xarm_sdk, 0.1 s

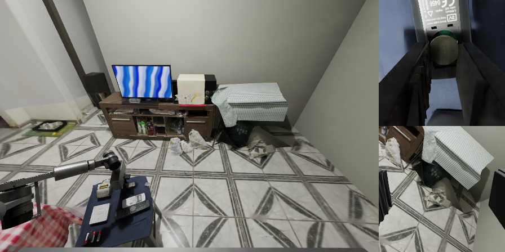R 350 -515 763, 88 1 -47, 31 -77 57, 72. L 533 428 37, 6 7 -100, -97 -23 -7, 18. Base. Camera 80 1 822, 81 1 -58, 0 -100 -1
right.set_servo_cartesian([350.1, -514.5, 762.9, 129.5, -42.8, 61.3])
right.set_gripper_position(848)
left.set_servo_cartesian([533.5, 428.3, 37.2, -175.9, 3.0, -76.6])
left.set_gripper_position(215)
base.move(0.0, 0.0, 0.0)

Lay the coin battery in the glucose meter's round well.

right.set_servo_cartesian([350.2, -514.4, 762.9, 129.5, -42.8, 61.3])
left.set_servo_cartesian([533.9, 430.4, 36.1, -175.8, 3.0, -76.5])
left.set_gripper_position(176)
base.move(0.0, 0.1, 0.0)
